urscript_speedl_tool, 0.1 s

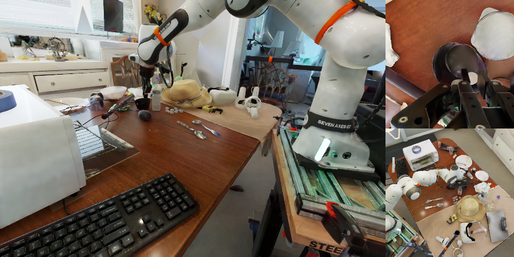R -237 273 991, -14 96 23, 43 26 -86, 17. Camera 356, 3 42 91, 100 -8 0

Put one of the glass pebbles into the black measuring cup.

speedl(in_tool([0.000, 0.000, 0.000, 0.00, 0.00, 0.00]), a=5)
rq_move(254)
